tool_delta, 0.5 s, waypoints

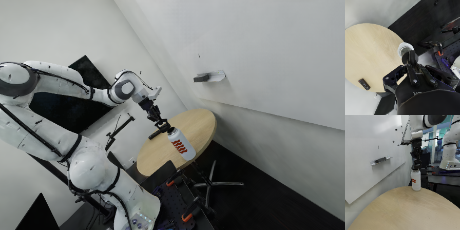R -304 344 860, 1 100 -2, -20 -2 -98, 17. Camera 654, -23 36 90, 84 54 0

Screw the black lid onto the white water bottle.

R513489505502498485483
